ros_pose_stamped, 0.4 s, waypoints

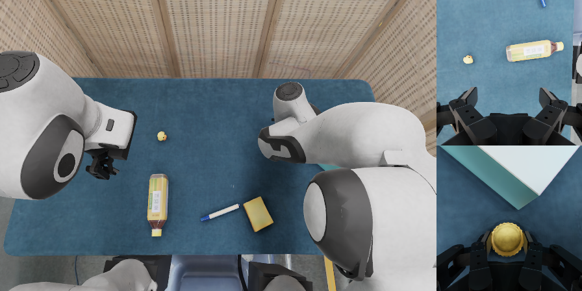R 540 -261 21, -1 -28 -96, -100 3 0, 43. L 337 242 314, 3 0 -100, -100 2 -3, 85. Camera 175 -10 863, 35 2 -94, 9 -100 1
right_pose: {position: {x: 0.5402, y: -0.2605, z: 0.0209}, orientation: {x: 0.690, y: -0.710, z: 0.096, w: 0.102}}
right_gripper: {position: 0.0427}
left_pose: {position: {x: 0.3373, y: 0.2421, z: 0.3140}, orientation: {x: -0.698, y: 0.716, z: -0.011, w: 0.013}}
left_gripper: {position: 0.0850}

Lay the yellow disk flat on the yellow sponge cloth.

right_pose: {position: {x: 0.5093, y: -0.2485, z: 0.0464}, orientation: {x: 0.691, y: -0.709, z: 0.096, w: 0.101}}
right_gripper: {position: 0.0027}
